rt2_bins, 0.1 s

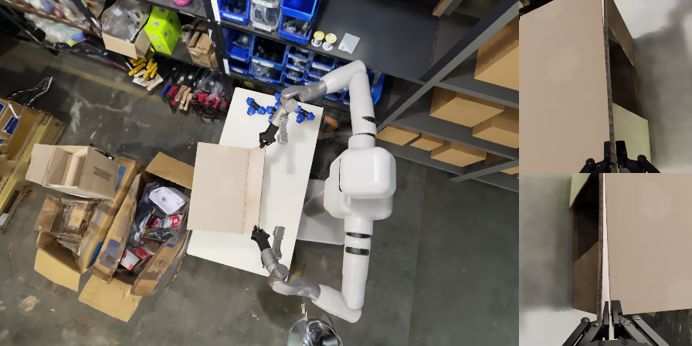R 411 -179 368, 39 64 -66, 83 7 55, 3. L 383 211 368, 44 -70 -57, -83 -6 -56, 3. Camera 369 239 1588, 3 -23 -97, -99 -14 0

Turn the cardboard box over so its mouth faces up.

0 128 130 132 128 127 127 255 129 130 133 128 128 128 255
